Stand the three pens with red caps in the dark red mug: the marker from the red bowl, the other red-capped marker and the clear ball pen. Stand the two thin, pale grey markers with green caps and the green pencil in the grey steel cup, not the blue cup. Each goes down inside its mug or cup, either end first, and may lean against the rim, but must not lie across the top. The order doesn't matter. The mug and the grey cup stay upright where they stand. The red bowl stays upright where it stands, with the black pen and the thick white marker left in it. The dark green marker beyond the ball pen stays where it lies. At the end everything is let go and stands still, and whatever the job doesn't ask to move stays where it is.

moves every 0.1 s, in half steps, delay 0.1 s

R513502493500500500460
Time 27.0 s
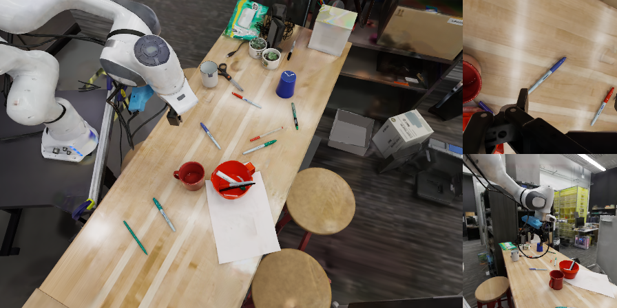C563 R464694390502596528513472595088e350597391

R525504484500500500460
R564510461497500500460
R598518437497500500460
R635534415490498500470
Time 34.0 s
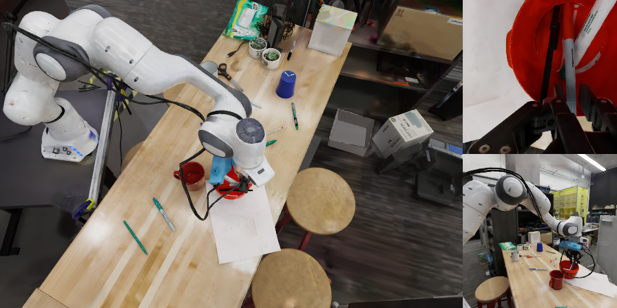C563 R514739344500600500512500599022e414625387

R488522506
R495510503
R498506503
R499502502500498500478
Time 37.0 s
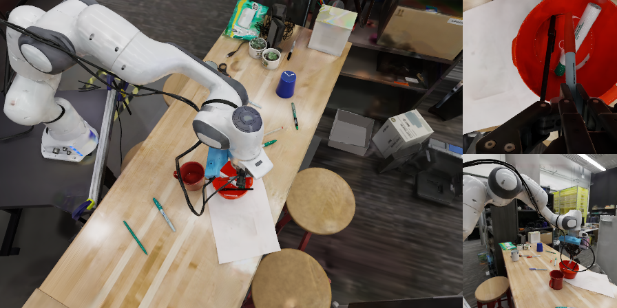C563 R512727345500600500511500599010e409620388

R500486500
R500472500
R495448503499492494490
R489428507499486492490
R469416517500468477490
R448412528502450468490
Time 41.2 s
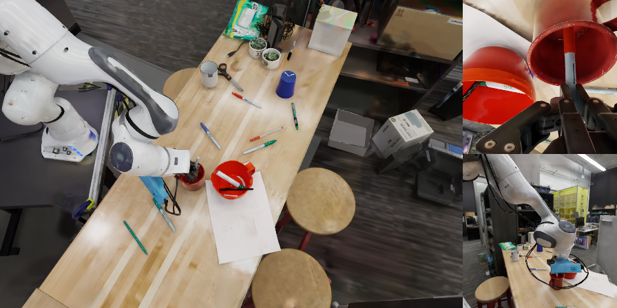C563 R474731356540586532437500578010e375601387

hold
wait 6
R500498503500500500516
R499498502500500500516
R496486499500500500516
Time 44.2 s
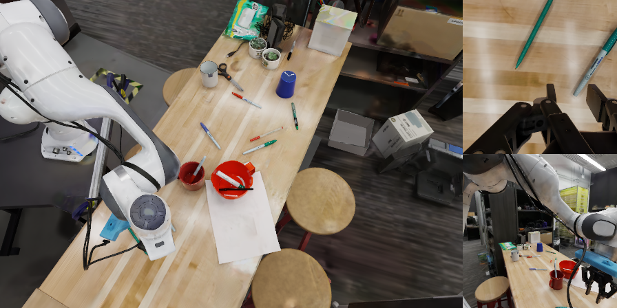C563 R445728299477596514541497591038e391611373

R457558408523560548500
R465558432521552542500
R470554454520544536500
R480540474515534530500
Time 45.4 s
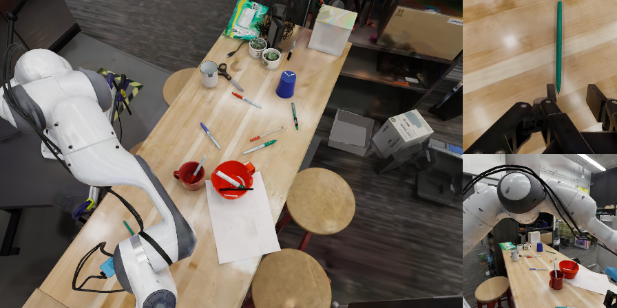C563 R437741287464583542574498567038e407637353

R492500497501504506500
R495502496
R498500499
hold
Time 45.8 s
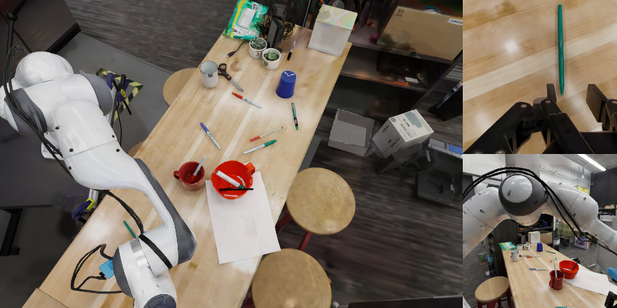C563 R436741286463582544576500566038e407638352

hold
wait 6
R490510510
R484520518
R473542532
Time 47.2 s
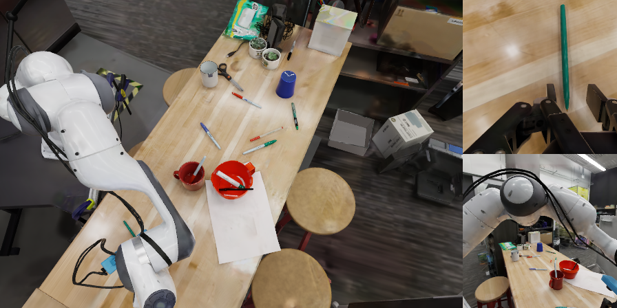C563 R432749290461580545576501565038e408639353

R485522519497498495500
R491514511497498495500
R495512509498498493500
R498512506498498493500
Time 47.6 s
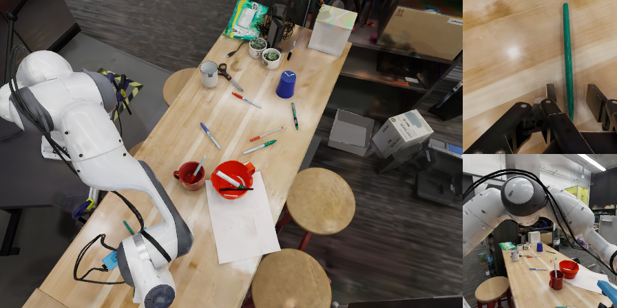C563 R430753293460580545576502565038e409639353

R499514504498498493500
R499516504498498493462
R499516504498498493462
R502516504498498493465
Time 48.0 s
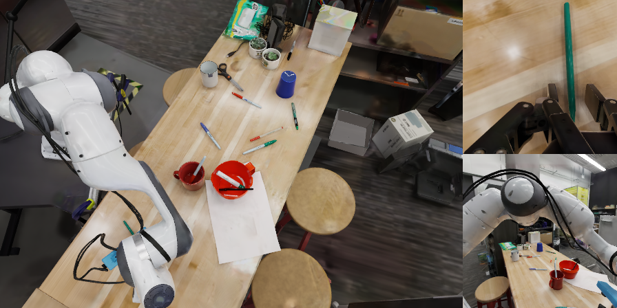C563 R430754293460580545576502565030e409639353

R502514504498498493475
R502514504498496493485
R502512504498498493494
R503500502498498493494
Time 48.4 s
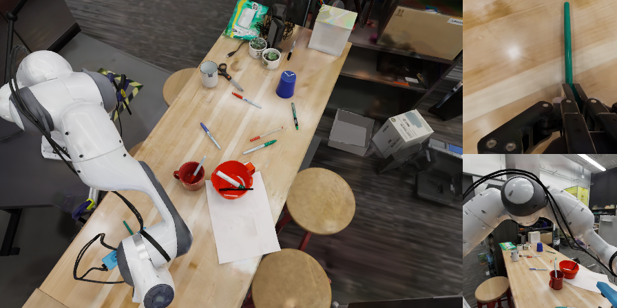C563 R429755293460580545576502565007e409638353

R503488502498498493494
R503466502498498493494
R502444504
R499432504
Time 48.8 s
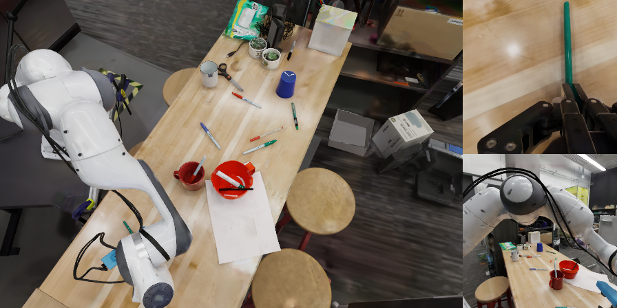C563 R430753293461581544575501566007e408637354

R495426506
R488442509
R486460512
R483476512
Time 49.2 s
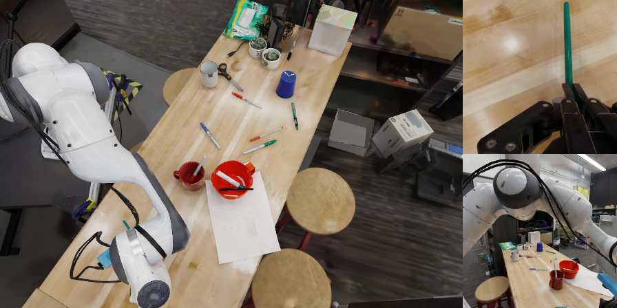C563 R432746292464583542575500566007e406633356

R483484512503498505494
R487488507
R495490503
R497492500
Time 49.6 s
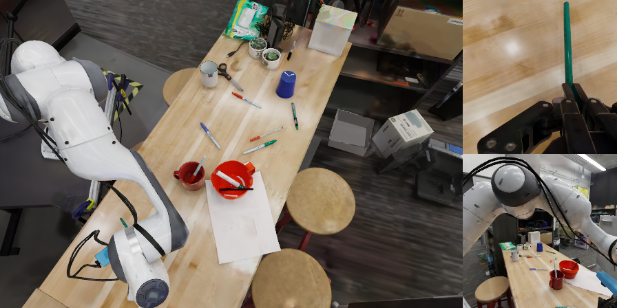C563 R430744293462582543575500566007e406632356

R500494500
hold
hold
hold
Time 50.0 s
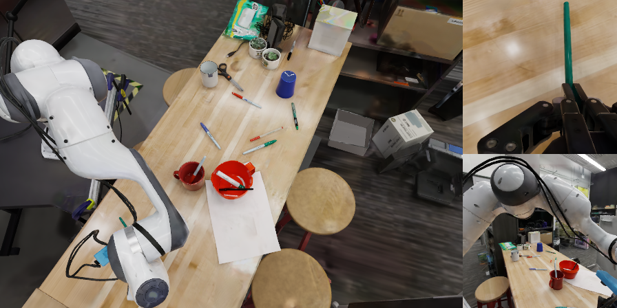C563 R430743293461582543575500566007e405631357

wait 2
R503490505
R506476512
R516456548
R527442582
R539432625494502498494
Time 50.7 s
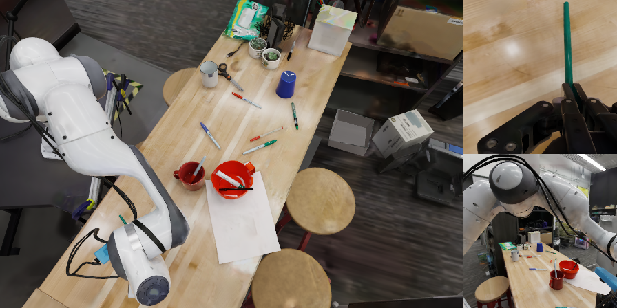C563 R431740296461581544574499567007e405629359

R547428654489504494494
R549430668481504488494
R548436669476504482494
R545442667471504475494
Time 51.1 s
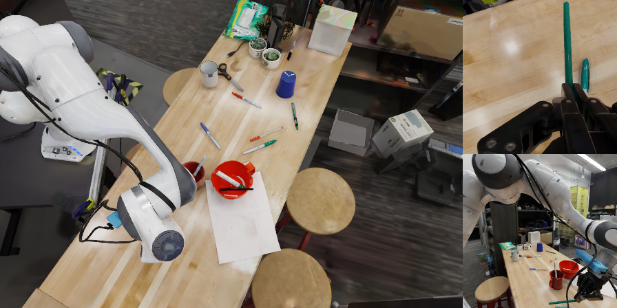C563 R439730317462583540573500568007e398617371

R543444666469504471494
R543444666467506467494
R545442667467506467494
R547440667466506466494
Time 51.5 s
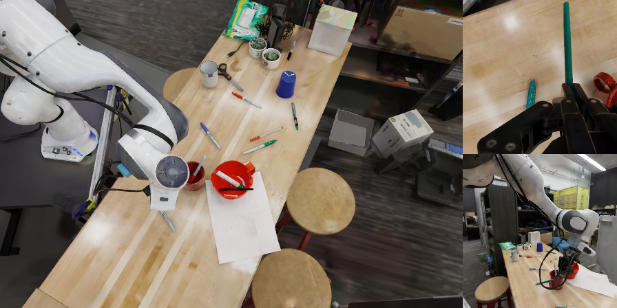C563 R447722343471591528572502569007e381603384

R550440663467506464494
R552442660467506464494
R554442659469508465494
R556444656469508465494
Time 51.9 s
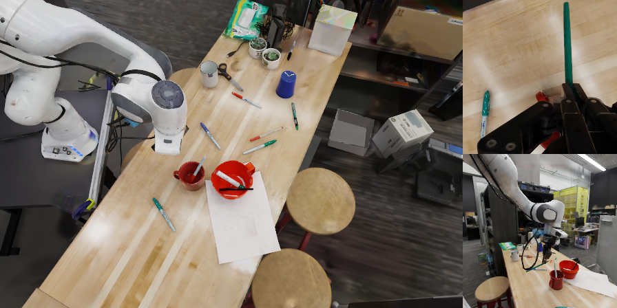C563 R455714370484598513571502570007e361598390

R560444654469508465494
R564446652472508465494
R567448651472506465494
R568450653473506466494
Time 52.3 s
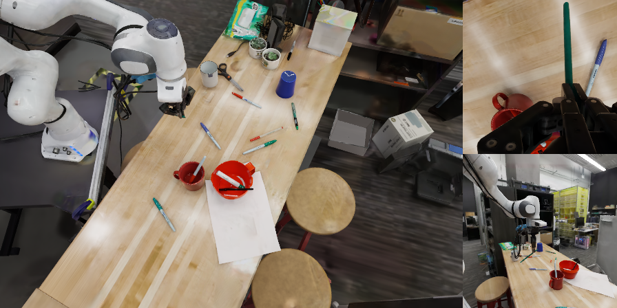C563 R462707395499600497571503571007e351597395

R572452655473506466494
R576452659475506467494
R584452662476506466494
R593456670477506467494
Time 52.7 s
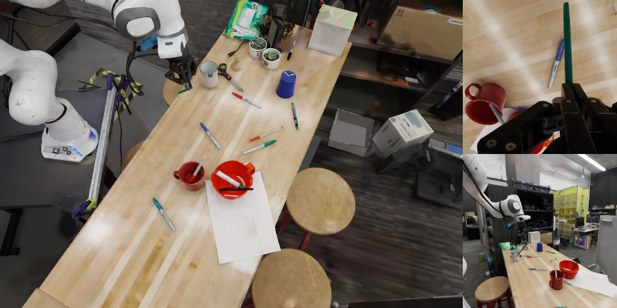C563 R468700419516597480570503571007e350597399

R597466675479506471494
R594480672481506475494
R591490666482506478494
R583506641485508483494
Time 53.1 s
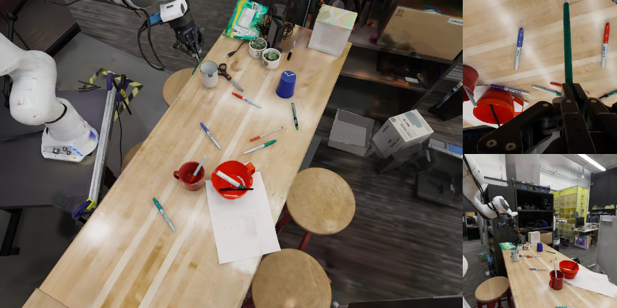C563 R476694443533589467569501572007e357598405

R576520618490508487494
R561528581496510492494
R551530555498510496494
R539520531501510498494
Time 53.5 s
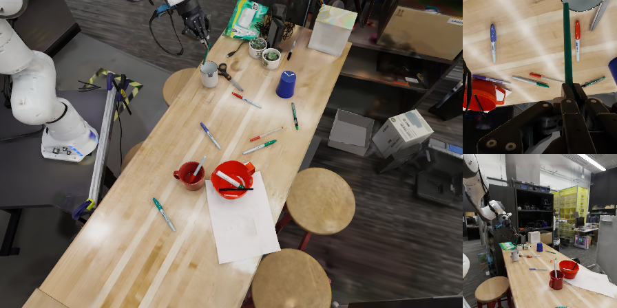C563 R482695458540583461569501572007e370600409

R531510522503508500494
R525502517504508501494
R520500516504506501494
R519500515504506501494
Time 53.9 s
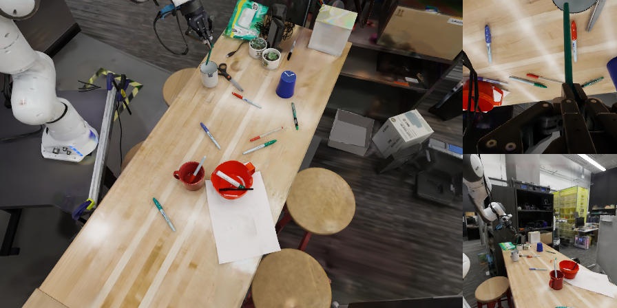C563 R484697460540582459570502572007e375601411

R519502515504506501494
R517504514504506501494
R513506510
R508506506
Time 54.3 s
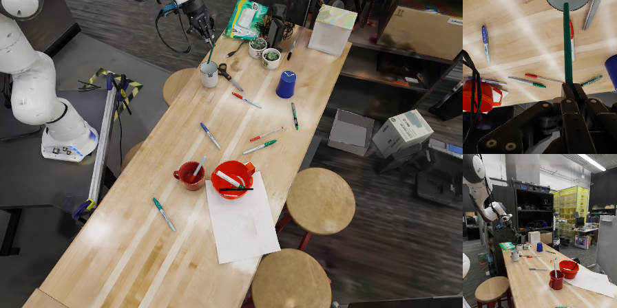C563 R486697461539583460571501571007e376602411

R503502502
hold
R497496498
R495496496
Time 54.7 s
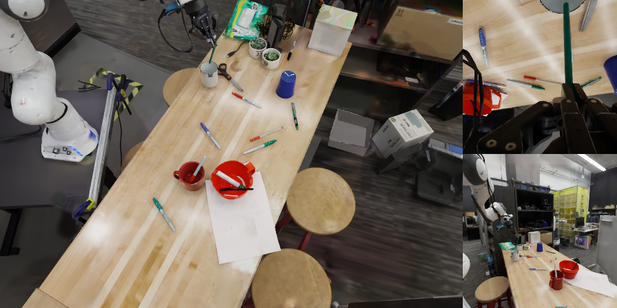C563 R487698462539583460572500570007e378603412

R495498496
R495498496
R495498496
R495498496
R495498496
R495498496
R494512498
R492526497
R489560501
R487590507
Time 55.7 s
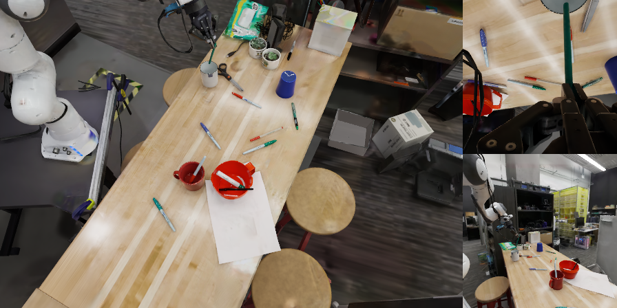C563 R486699462538583459572501569007e379603412

R490614515
R496628522
R499620524
R502606524502496497494
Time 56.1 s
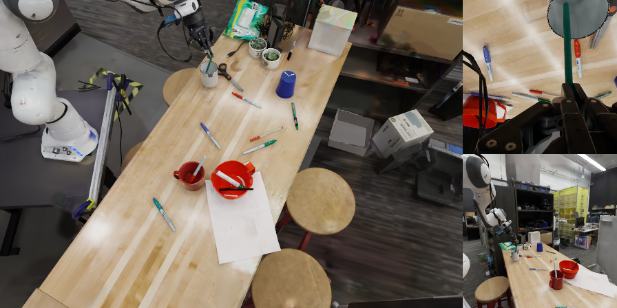C563 R483712462537583458573502568007e383604413

R506580522502496497494
R508558519504496495494
R510536516504496495494
R512522514502494494494
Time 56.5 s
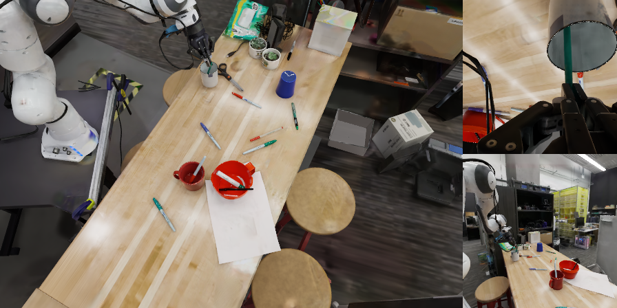C563 R482723463536583458573503568007e388607415

R511514511502494494494
R511514511501494496494
R511514511502496497494
R510514510502496497494
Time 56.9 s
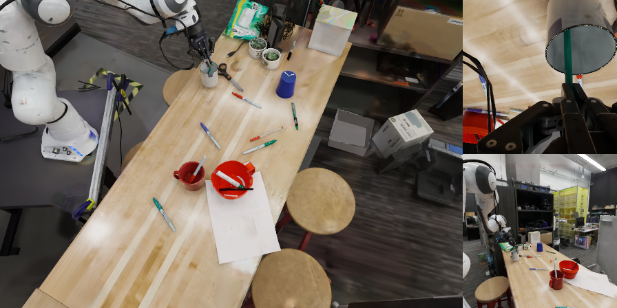C563 R482724463537583458573502568006e389608415

R508514509
R505512507
R503508502
hold
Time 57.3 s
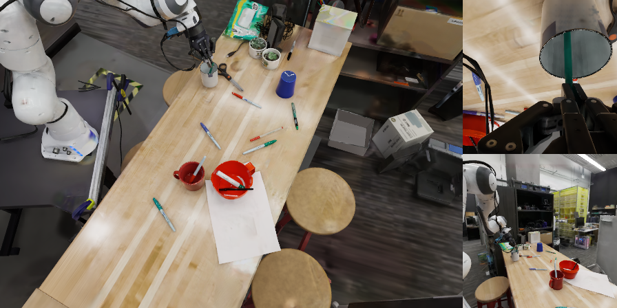C563 R483725465539583459572501570006e389608416

hold
R502496501
R502496501
R500496500
R500496500
R500496500
R500496500
R500496500
R500496500
R500496500500500500520
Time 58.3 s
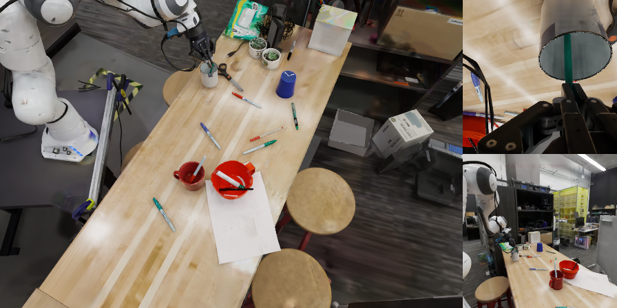C563 R483726465539583460572500570006e390608416

R500496500500500500520
R495484503500500500519
R491470508500500500509
R485442506
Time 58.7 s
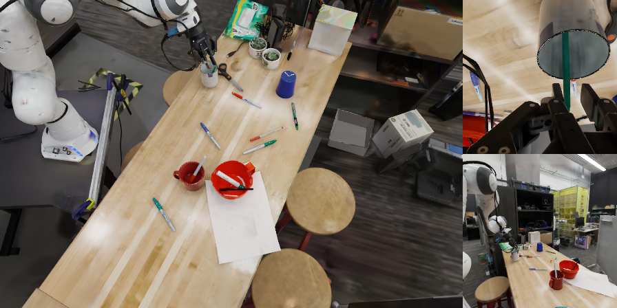C563 R484725465539583460572500570026e389608415

R479416501500498503500
R486412469501490506512
R497418439499484507512
R516446396500470513509
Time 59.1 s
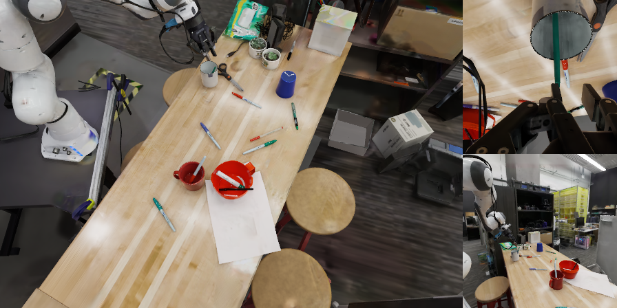C563 R484715466541583463570497571033e384605414

R531476367506458518500
R540506351510450520500
R543522348510448520500
R539532363508448519500
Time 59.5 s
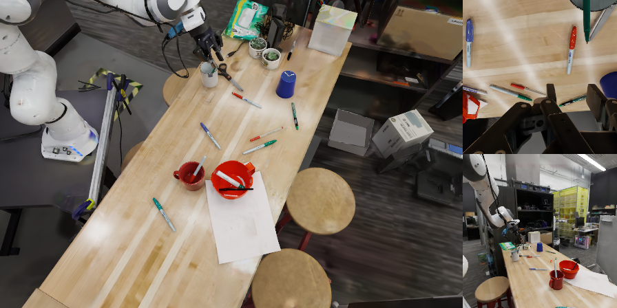C563 R492709449542587474555499584038e377601407

R534536382505448519500
R532538398505450519500
R533540409504452518500
R538546413504452518500
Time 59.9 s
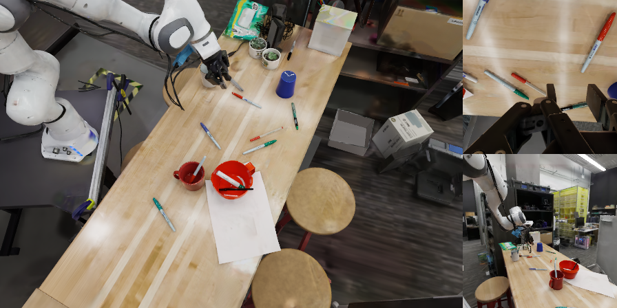C563 R500713429539591486533500594038e378601402

R542552414504452518500
R551558413504452518500
R561560408504450518500
R572568401502446520500
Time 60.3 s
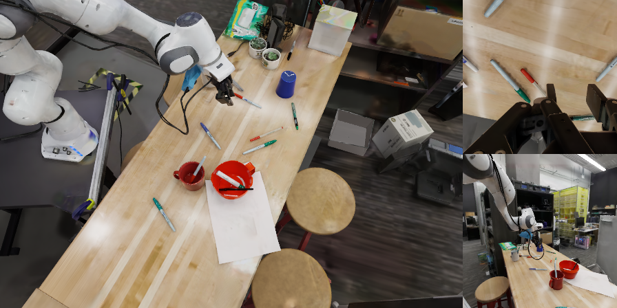C563 R504718414533594495511501599038e383603398

R579576396501442521500
R579584396500442526500
R579588402500440526500
R570582423502448524500
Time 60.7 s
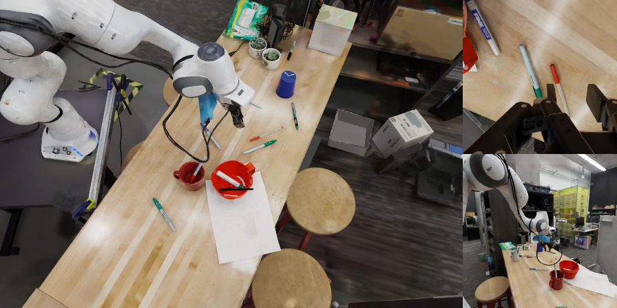C563 R514727395525597501483504599038e395609392

R563576442504454521500
R547562473505466517500
R533550490505474514500
R519534505504484511500
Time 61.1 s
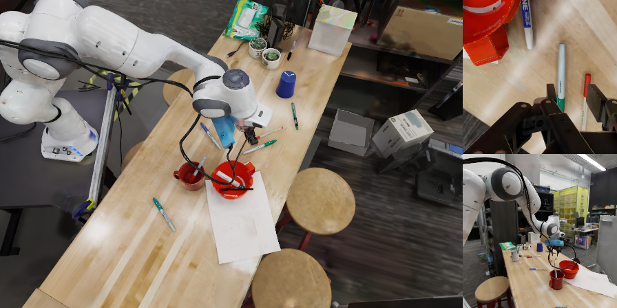C563 R522736384517599503464503593038e406618385

R510520510504490508500
R503512510504494508500
R498510506502494507500
R496510505502494507500
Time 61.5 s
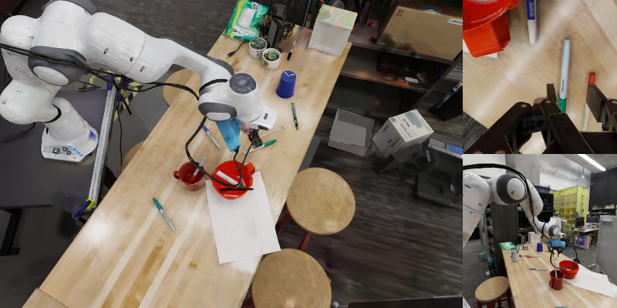C563 R524738384515599504461502592038e409621384

R496512505502494507500
R498512503503496505500
R499510502
R500506500
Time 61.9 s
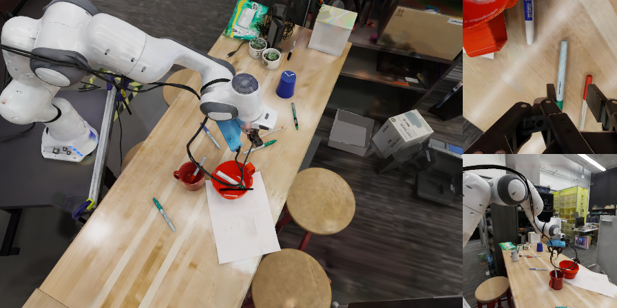C563 R523739385513599505458501591038e409621384

hold
hold
hold
hold
